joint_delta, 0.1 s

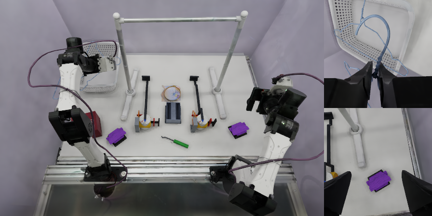R joints -30 48 62 -45 -19 -11, 244 -383 275, 86 -11 -50, -13 -99 0, 86. L joints 9 102 106 -58 18 91, 455 363 250, 59 -22 -77, -80 -12 -58, 12. Camera -177 35 956, 50 0 -87, 0 -100 0

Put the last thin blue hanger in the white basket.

L516552531543571570488
